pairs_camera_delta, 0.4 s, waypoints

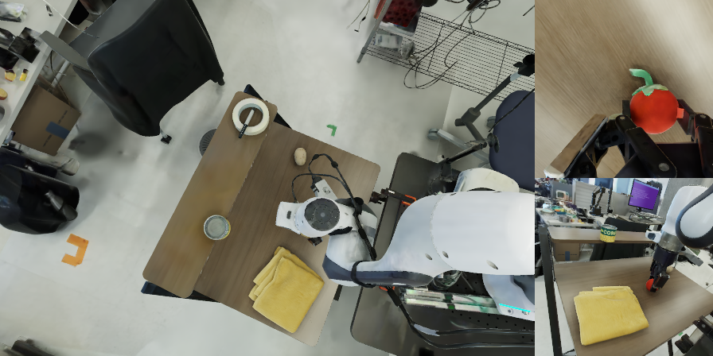R 110 152 913, 0 22 97, 53 83 -19, 53. Camera 949, 0 -22 -97

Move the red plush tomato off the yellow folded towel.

position x=+1 y=+1 z=+0 rotation rx=-0.2 ry=+0.5 rz=+0.5 grip=-53
